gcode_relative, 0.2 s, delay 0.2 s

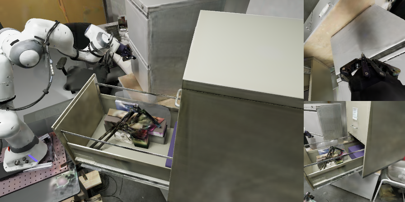R 733 269 304, 72 -8 -69, 45 80 38, 0. Camera 391 -798 1022, 28 64 -71, 91 -41 -1

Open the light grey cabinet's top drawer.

G91 G1 X-0.5 Y-5.7 Z13.2 A-7.7 B-1.1 C2.1 S0.0
